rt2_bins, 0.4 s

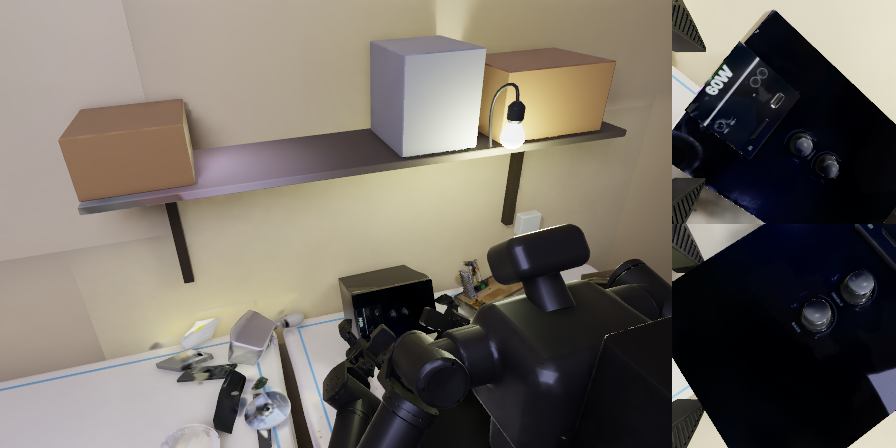R 496 -36 95, 86 7 -50, 44 -58 69, 108. L 482 181 117, 90 -31 -30, -43 -62 -66, 108. Camera -503 522 1060, 84 -23 -48, -29 -96 -4

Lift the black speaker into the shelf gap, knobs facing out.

0 130 128 133 128 128 127 0 127 128 129 126 128 128 0
